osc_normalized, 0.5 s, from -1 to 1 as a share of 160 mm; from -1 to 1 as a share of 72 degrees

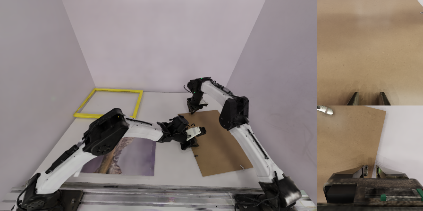R 510 -224 20, 7 4 -100, 93 35 8, 19. L 267 -201 15, 6 -82 -57, -100 -7 -1, 26. Camera -89 6 590, 76 0 -66, 2 -100 1

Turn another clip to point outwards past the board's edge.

[-0.006, -0.001, 0.006, -0.002, 0.005, -0.001, 0.98, 0.000, 0.000, 0.000, 0.000, 0.000, 0.000, 0.44]
